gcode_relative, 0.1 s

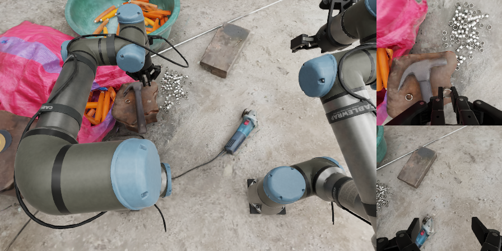R 376 -349 433, 50 1 -87, 0 -100 -1, 88. L 397 199 228, -1 0 -100, 7 -100 0, 17. Camera -176 16 977, 45 1 -89, 2 -100 -1

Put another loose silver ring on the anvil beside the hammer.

T2 G91 G1 X-16.6 Y20.2 Z-1.1 A0.0 B0.0 C1.3 S0.0
